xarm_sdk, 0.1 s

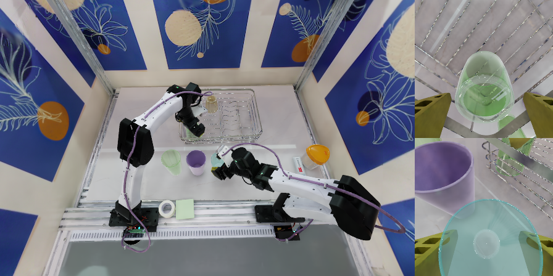R 208 -60 93, 50 60 -62, 78 -63 1, 73. L 384 65 111, 6 -12 -99, -74 -68 4, 93. Camera -118 -7 854, 51 0 -86, -2 -100 -1
right.set_servo_cartesian([208.4, -59.7, 93.2, 178.7, -51.8, 51.9])
right.set_gripper_position(671)
left.set_servo_cartesian([383.9, 64.9, 111.4, 177.9, -7.2, -47.1])
left.set_gripper_position(848)

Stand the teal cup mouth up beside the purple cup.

right.set_servo_cartesian([209.1, -60.5, 74.0, 179.5, -52.1, 50.4])
right.set_gripper_position(294)
left.set_servo_cartesian([392.6, 59.5, 105.2, 178.6, -9.8, -46.8])
left.set_gripper_position(850)
